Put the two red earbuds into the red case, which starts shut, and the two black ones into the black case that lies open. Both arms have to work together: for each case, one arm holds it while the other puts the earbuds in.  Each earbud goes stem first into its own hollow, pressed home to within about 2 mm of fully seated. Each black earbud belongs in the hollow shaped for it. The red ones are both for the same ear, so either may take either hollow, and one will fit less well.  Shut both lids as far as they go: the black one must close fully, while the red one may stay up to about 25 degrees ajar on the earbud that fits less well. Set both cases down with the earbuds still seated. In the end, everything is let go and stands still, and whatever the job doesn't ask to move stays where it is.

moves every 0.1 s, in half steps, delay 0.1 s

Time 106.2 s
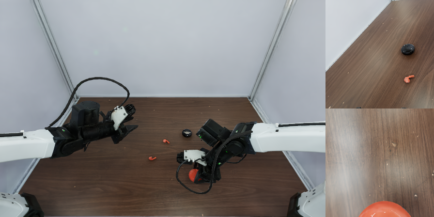C539 R528647337454589501512505599049 L473617367573531561549540422037

R446430588468514503500 L580528455608584511500
R448432582468514501500 L574526451610584509500
R453436578468514501500 L570530445608582509500
R468450553472512499500 L572530453594572506500
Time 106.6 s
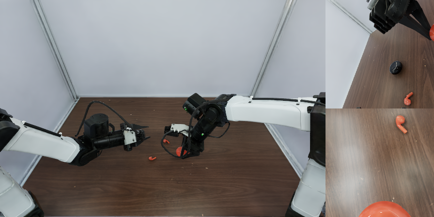C539 R517637355452588496519515597049 L486626365591516539514575435037

R481462533474510499500 L580520461582562504500
R498478504478508497500 L577502475560544499500
R504486492482506497500 L567500479538528498500
R507490488486506499500 L539506480518518499500
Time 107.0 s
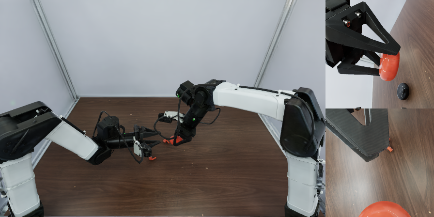C539 R513632362452587491522521595049 L496629364598510520499592462037

R504490492490506502500 L519514487508510500500
R500490496492506502500 L502518492502506502500
R500490498492506502500 L500520494
R500490500494504502500 L498520496496504502500
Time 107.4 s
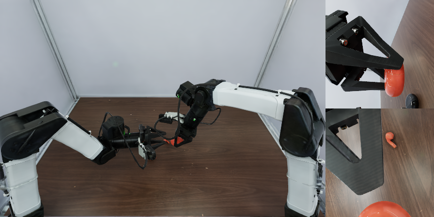C539 R514632360453588488523525594049 L501628362599507515498596471037

R500492502 L498520496496504502500
L498518494496504502500
L500512494
L498504496
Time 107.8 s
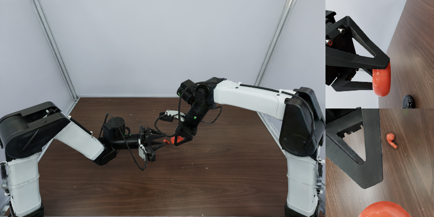C539 R514631361452587488525527593049 L501630361599507513497596471037

hold
hold
L498504498
L498504500
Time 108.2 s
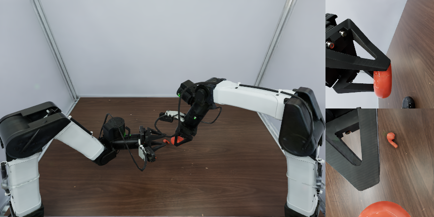C539 R514631360452587487525528593049 L501630361599507512497596471037

L498504500
L498504500
L498504500
L498504500
L500504500
L506504498498494504500
L514504499496488506500
L526504503496482508500
L534504505496478510500
L530498511498480506500
L527490521500484504500
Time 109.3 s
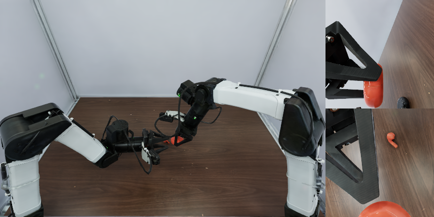C539 R514631360452587487525528593049 L504632359598511516494595469037

L525486527502488500500
L527488525500490500500
L527494521500492500500
L523500515498494502500
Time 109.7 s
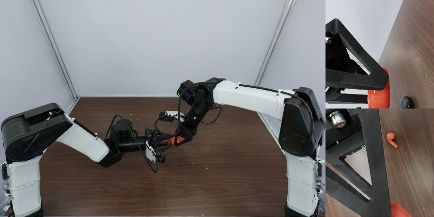C539 R514631360452587487525528593049 L507631361597511520495595470037

L521498515
L521496515
L523494513
L520494511
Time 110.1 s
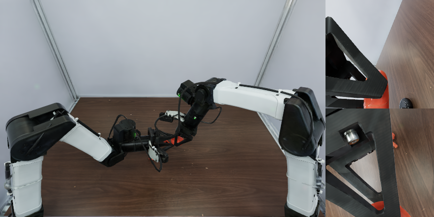C539 R514631360452587487525528593049 L509632362597512520495595469037

L514494511
L510494510
L510492510
L510492510
L510492510
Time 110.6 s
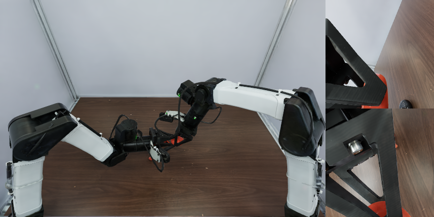C539 R514631360452587487525528593049 L511632362597512520495595469037

L508494510
L504498506
hold
hold
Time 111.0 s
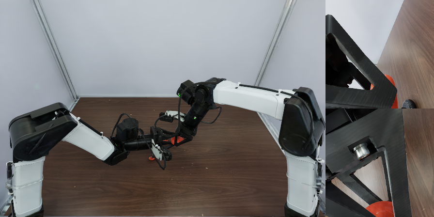C539 R514631360452587487525528593049 L512631363597512522495595469037

hold
hold
hold
L500498498500500498492
L500498498500500498492
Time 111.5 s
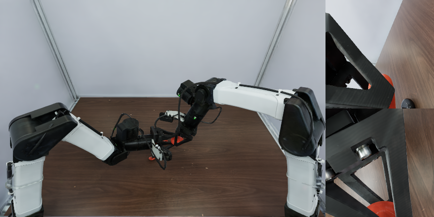C539 R514631360452587487525527593049 L511631363597512522495595468036

L500498498502500498484
L500498500502500498484
L500498500502500498484
L500500500502500500487
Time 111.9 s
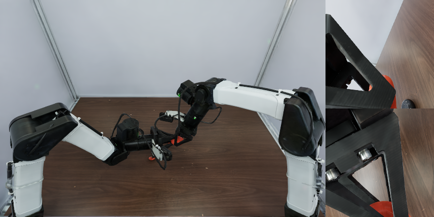C539 R514631360452587487525527593049 L512631363597512522496595468020

L498500500500500500492
L498500500500500500492
L498500500500500500492
hold
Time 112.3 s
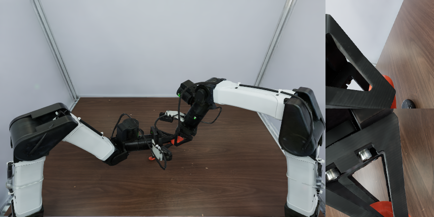C539 R514631360452587487525527593049 L512631363597512522496595468020

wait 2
R500500500500500500515
R500500500500500500515
R500500500500500500512
R500500498
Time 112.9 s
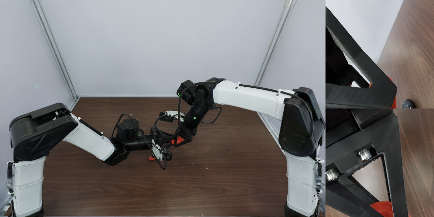C539 R514631361452587487525527593063 L512631363597512522496595469020

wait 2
R506490500
R510482502
R520460505502504502500
R528440509504510502500
R529430513510532508495 L500494504490502496490
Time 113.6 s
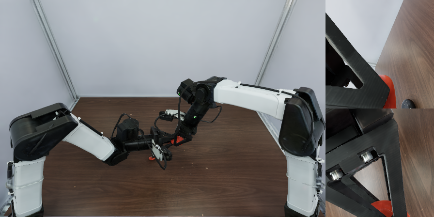C539 R514630361452587488525527593064 L512631363597512522496595468020

R525416513517552513495 L499488512480502489490
R513412515527576519492 L497472526455504476490
R501418522535594526492 L496458540433504465490
R489428534537606528492 L496444556414506454490
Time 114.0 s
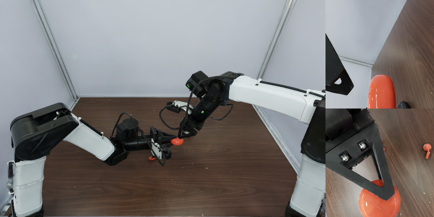C539 R518620362447585506543521588056 L511632364597511521499590457020

R482436543539614532492 L497428560404506448490
R483434557541618534492 L500422556398510443490
R491434562542620536492 L498422554394510441490
R497442568537604532492 L498422552394510443490
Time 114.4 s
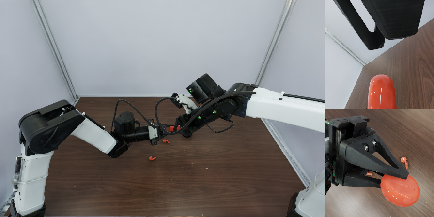C539 R515613362451576543576513564045 L511626372598498521518562423020

R503452574533590529492 L496426554398510445490
R507470578523564523492 L496434544416510454490
R502488580517546515492 L496444536434508461490
R495490566512528511492 L497462522459506474490
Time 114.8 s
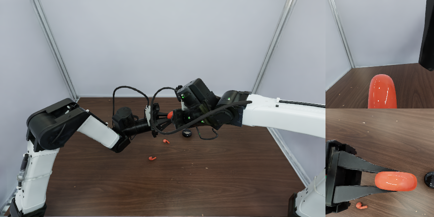C539 R514609368463565567592515536034 L511617378596485523526516405020

R498484554510520508492 L499474516477504485490
R500478538510514508492 L499480514490500492490
R503478528510512508492 L499482514496498494490
R503482522508510506492 L499482514
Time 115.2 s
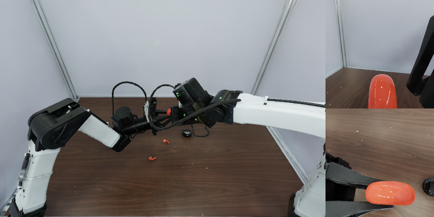C539 R513609373466563570594516531023 L511615378596482524524500403020

R503484520508510506492 L499482514
R505486520506510504492 L499484512
R505486520506510504493 L500492510
R505488518506508504500 L500498504
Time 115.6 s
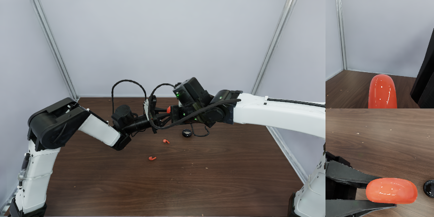C539 R513609374466562571594516530011 L511613379595480524524500403020

R503492512504506502500
R500498506
hold
hold
